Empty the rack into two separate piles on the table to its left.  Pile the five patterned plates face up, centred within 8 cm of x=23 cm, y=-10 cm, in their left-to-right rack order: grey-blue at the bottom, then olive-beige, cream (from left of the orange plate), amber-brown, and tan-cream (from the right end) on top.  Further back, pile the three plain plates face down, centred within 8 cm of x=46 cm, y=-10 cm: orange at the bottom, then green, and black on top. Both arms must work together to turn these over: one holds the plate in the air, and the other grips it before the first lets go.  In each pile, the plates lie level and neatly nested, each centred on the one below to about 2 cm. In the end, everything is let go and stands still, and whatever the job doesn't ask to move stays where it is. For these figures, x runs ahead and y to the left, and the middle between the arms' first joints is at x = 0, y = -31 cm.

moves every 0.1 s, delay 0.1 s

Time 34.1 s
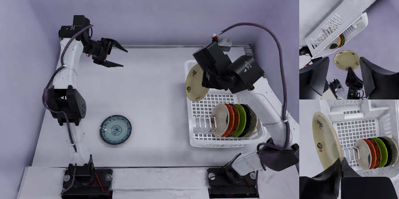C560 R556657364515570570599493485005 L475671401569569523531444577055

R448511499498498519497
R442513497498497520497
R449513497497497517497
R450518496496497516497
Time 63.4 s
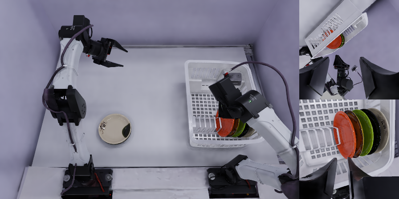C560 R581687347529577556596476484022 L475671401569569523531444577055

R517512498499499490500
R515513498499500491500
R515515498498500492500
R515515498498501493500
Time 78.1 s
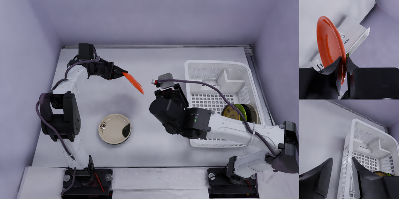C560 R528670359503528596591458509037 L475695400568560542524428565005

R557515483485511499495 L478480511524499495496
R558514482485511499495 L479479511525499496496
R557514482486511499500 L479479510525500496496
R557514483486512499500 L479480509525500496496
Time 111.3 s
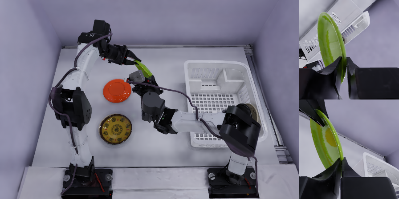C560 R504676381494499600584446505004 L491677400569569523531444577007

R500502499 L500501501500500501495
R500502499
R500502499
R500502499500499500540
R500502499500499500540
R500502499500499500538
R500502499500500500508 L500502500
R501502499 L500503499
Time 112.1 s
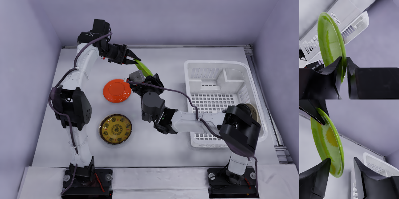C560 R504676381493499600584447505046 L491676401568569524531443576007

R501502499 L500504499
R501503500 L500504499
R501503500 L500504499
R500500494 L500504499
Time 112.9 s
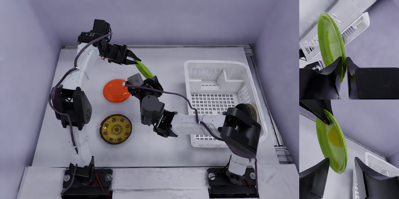C560 R502675376490499600585448507048 L491677401568570523531444577007

R515492475495504499495 L487505499508499498495
R530498478490506498495 L480496501514498497495
R533501480488507498500 L478492502515498497495
R540503481487507499500 L476489503517498496495
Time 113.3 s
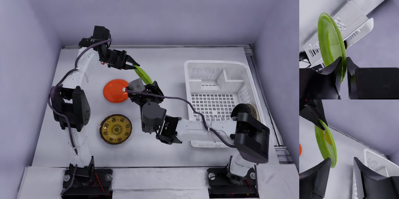C560 R504669367490501599587451509044 L488684400567570523531445577007

R542511483485508498500 L479488504519499496495
R547518485484508497500 L479492501519499495495
R551518486484509497493 L478491501519499495495
R554515488485510497493 L478489503520500495495
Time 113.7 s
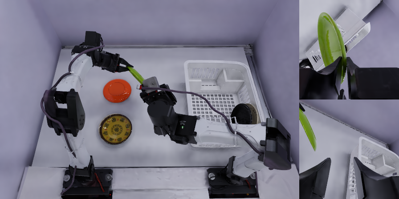C560 R515668362493513599589455512043 L481687400567567532528437573006

R555513489485511498495 L478487504521500495495
R555512490486511498500 L479487503521500495495
R555510490486511498500 L479488501521500495495
R554510489486511498500 L479487501521500495495
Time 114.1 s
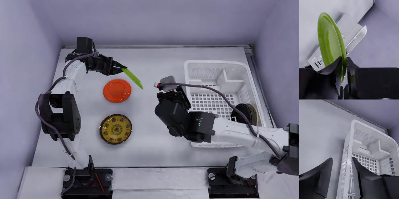C560 R529671358500525597590458511038 L474689401567561541525429566006

R554509489487511498500 L479486501521500495495
R555509489487512499500 L479486501521500496495
R555509489487512498500 L479486500521501496495
R555509489487512498494 L479487500521501496495
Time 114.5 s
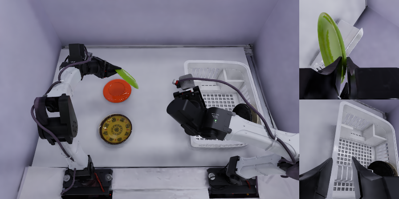C560 R544672355507536593592462508038 L468691402568554550521421558006

R554509489488512498494 L479487499522501496495
R553509489488512497495 L479488499521501497495
R554510488488512497500 L480489498522501497495
R554513488487511496500 L481488499522500497495
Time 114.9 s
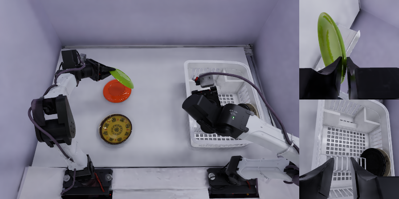C560 R559674353516545588594465501032 L461693402568547557517415549006

R553516487486511495500 L481490498522500498495
R552519487486511494500 L482491498522500498495
R551520487485510494500 L482491498522500498495
R550521488484509493500 L483494498521500497495
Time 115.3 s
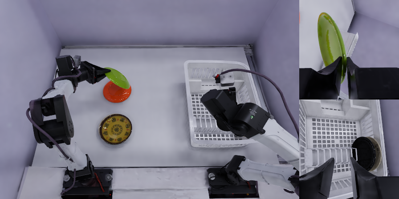C560 R574676350525553581595469491032 L455695402567538564515409538006

R550522488484508493494 L485498498520500497495
R548523489484507494494 L488503498520500497495
R545524490483506494495 L489509498518500497495
R529518494487503495500 L493506498514500498495
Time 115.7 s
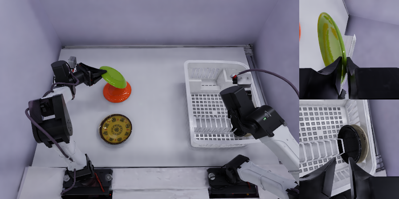C560 R591681347535561571593467482026 L451697402567527570513404525006

R522517498488501497500 L494503498513500498495
R518518501490500497500 L496499497514500499495
R521519501490502498500 L496502496513500499495
R520517501491502498500 L496506495510499499495
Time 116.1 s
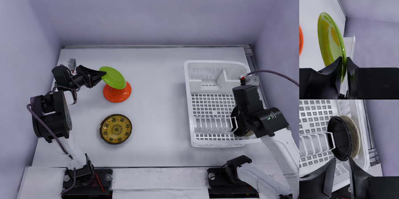C560 R599686345540567563591465480026 L450700403567519572512402516006

R515513503493501499500 L496504495509499499495
R509510503494500498500 L496499495508499499495
R507510504495499498500 L496500495507499499495
R505510504496499498500 L496502495505500499495
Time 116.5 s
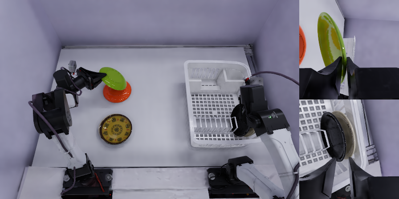C560 R603689345541569559591464479026 L449703403566515573511401511006

R507512504496499498500 L497505494503500500495
R507512504497500498500 L497507493
R507511504497500498500 L497506493
R507510504498500498500 L497507493
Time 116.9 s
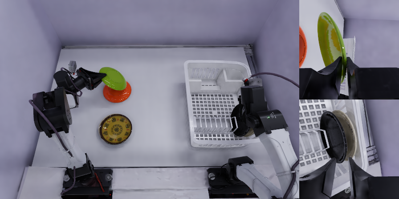C560 R604692346540570559591464480026 L449704403567514573510401509006

R506507504498500498500 L497507493
R505505503498500498500 L497505493
R503502502498500498500 L497502493503499500495
R503502502497500498500 L497500494503499500495
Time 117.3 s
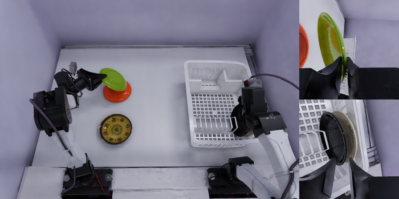C560 R605693346540570559591464481026 L449705403567514573510401510006

R504503501497501498500 L497501494
R504503501497501498500 L497500495
R504503501497501498500 L498499497
R503502500 L500498499
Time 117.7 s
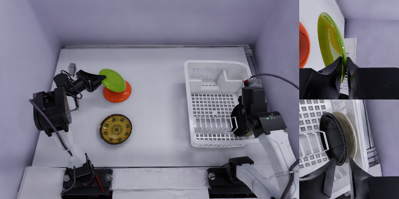C560 R605693346540570559591464481026 L448706402566513574511401508006

R502501500
R502499500
R502498500
R502497499
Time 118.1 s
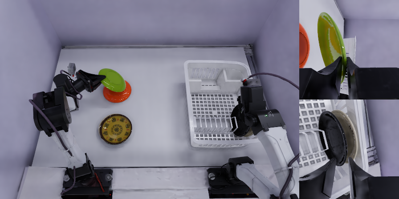C560 R605694347541571557591463482026 L448705402566512574511401507006

R502497499
R502497499
R501498499
R501498500
hold
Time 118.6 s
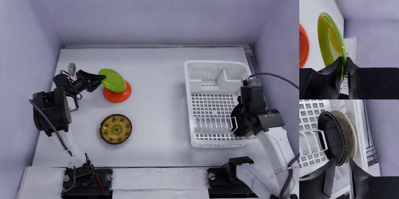C560 R606694347542571557591462481026 L448705402566512574510401507006

hold
hold
R504507503500499501500 L500508499
R509515507500498501500 L499515498
R512525509 L499521498
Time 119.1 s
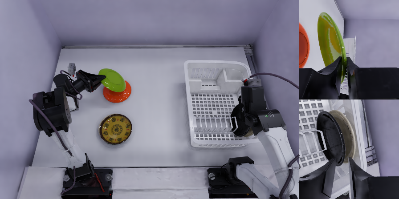C560 R607694347543570557590461480026 L448706402566512574510401507006

R509534511500496501500 L500523498
R503530512500494501500 L500515499
R499522513502494501500 L500508500504500501495
R496512512502494502490 L499500501505500501514
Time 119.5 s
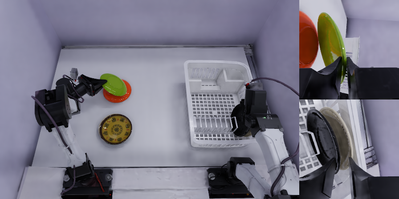C560 R612702347545571555589459479026 L449713401566514574509401511006

R496509510502495502490 L499496501504500501508
R495508507501496503478 L496500499502500503517
R495508504500497503484 L493504497501500505508
R495508503499497502491 L489513495499500506513
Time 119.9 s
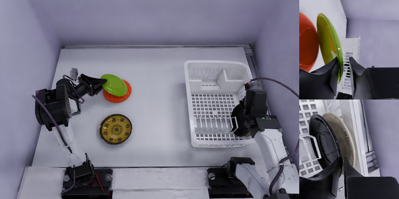C560 R612703349543570557590460481007 L448713401566513574510401509020

R496507503 L486519494499500508507
R493503503499498499500 L486525494498501510509
R491499502499498495500 L488531494496501512505
R494486501500499494496 L490535495495501515507
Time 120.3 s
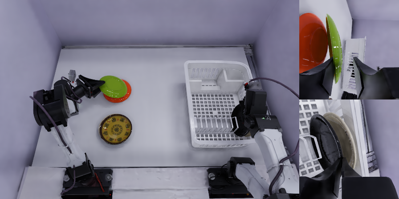C560 R612703350543569558589459482005 L445718400565518574516402511032

R499474500500500494496 L490536496494501517500
R506462499501502497496 L490535499494500517509
R510450499501502498496 L489532503495500518506
R511453498502502499496 L490525505497500515505
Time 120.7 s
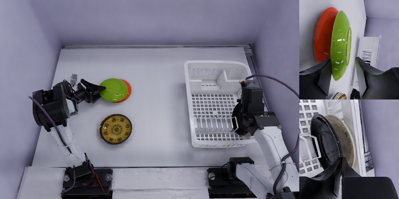C560 R611698351545568558588455484005 L444728397563531571528405517042

R501456498503499499496 L494517507496500517511
R488461497504495499496 L499511507494500519510
R482462498504494499496 L500505507494500519507
R476459501507494500496 L504500507494500521509
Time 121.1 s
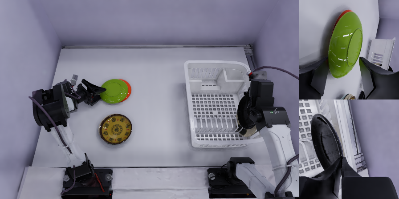C560 R611686352545564562588455483005 L443733397558542569539411522053

R476459500509497500496 L503501505493500522509
R477462500509499500496 L501501505492499522507
R485472498507502500496 L499503503493499518500
R490476498506504500496 L498503502494499516500
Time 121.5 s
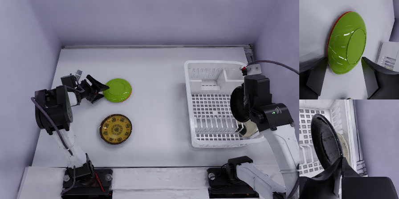C560 R601676354537560571589457490005 L445733399551555566553419526062

R493479497506505500496 L497503501494499515500
R491478498506504500496 L497502500494499514500
R492478498507504500496 L497502500495500513500
R495479498506504500496 L497501500496500512500
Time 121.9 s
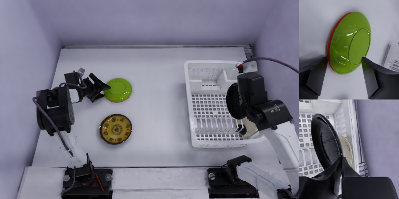C560 R596672355536557574590457489005 L446734400545563563561427530062

R498481497506504499496 L497501500496500511500
R499482497505504499496 L497501500497500510500
R499482497505504500496 L497500500497500510500
R498482498505504500496 L497500500497500509500
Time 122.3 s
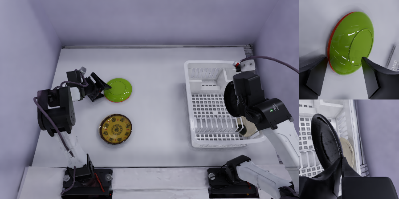C560 R594670356536555575590457489005 L447734400542566562564430531062

R499483498505504500496 L497500500497500509500
R501485497504504500496 L497500499497500508500
R504487496504504500496 L496500499498500507500
R505488496503504500496 L496499499498500506500
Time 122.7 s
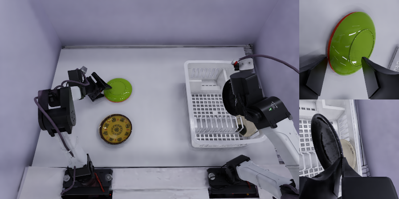C560 R592669356535554576590458488005 L447734400540568561566432532062

R505488496503504499496 L496499499499500506500
R505488496503504500496 L496499499499500505500
R504489496503503500496 L497499499499500504500
R503494497 L498499500
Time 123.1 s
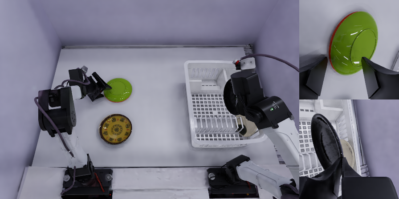C560 R593666356537553577590458486005 L446734399537571560569436533062

R502498498
L500498501
L501498502
L501498502
